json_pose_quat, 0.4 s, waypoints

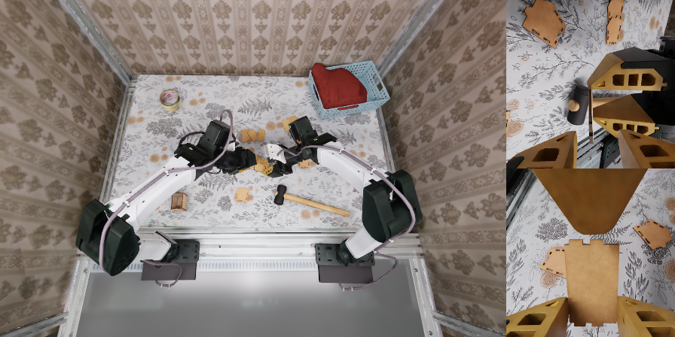R 284 -21 119, -16 80 -58, 98 17 -5, 30. L 278 27 159, 12 -70 -70, 13 -69 71, 28. Camera 23 21 850, 33 0 -94, 2 -100 1
{"right": {"position": [0.284, -0.021, 0.119], "rotation": [0.362, -0.582, -0.673, -0.279], "gripper": 0.030}, "left": {"position": [0.278, 0.027, 0.159], "rotation": [0.383, 0.919, 0.083, 0.032], "gripper": 0.028}}

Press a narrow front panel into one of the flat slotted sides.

{"right": {"position": [0.284, -0.020, 0.119], "gripper": 0.019}, "left": {"position": [0.280, 0.019, 0.143], "rotation": [0.378, 0.921, 0.086, 0.031]}}
